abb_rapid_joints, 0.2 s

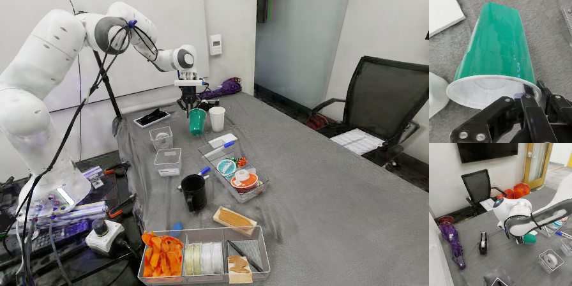R joints 23 50 8 -78 -18 103 -27, 567 270 97, -24 -35 -90, -89 46 6, 9. Camera 260 -731 621, 33 75 -57, 89 -44 -7
MoveAbsJ [23.4,49.6,8.4,-77.9,-17.5,103.5,-27.2], vmax, fine, tool0;
g_MoveTo 9.0;

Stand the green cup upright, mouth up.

MoveAbsJ [10.2,28.6,15.9,-109.1,-8.8,131.3,-41.6], vmax, fine, tool0;
g_MoveTo 0.0;
